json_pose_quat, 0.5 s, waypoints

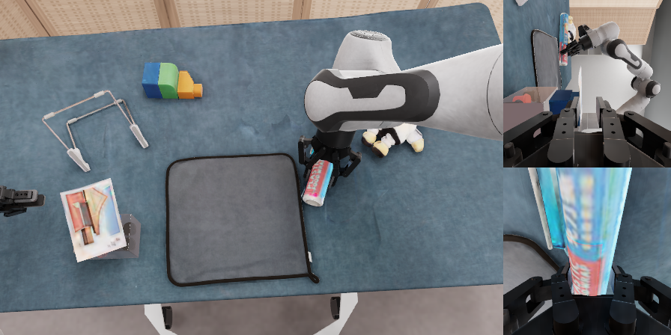R 455 -169 28, -45 17 -88, -37 -93 0, 42. L 394 400 152, 1 -100 1, 0 1 100, 21. Camera 140 1 872, 38 -2 -93, -5 -100 0
{"right": {"position": [0.455, -0.169, 0.028], "rotation": [0.045, -0.952, 0.181, 0.244], "gripper": 0.042}, "left": {"position": [0.394, 0.400, 0.152], "rotation": [0.710, 0.704, 0.005, 0.003], "gripper": 0.021}}

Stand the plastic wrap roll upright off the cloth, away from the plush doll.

{"right": {"position": [0.456, -0.182, 0.073], "rotation": [0.113, -0.990, 0.029, 0.085], "gripper": 0.003}, "left": {"position": [0.393, 0.398, 0.154], "rotation": [0.708, 0.706, 0.005, 0.001], "gripper": 0.022}}
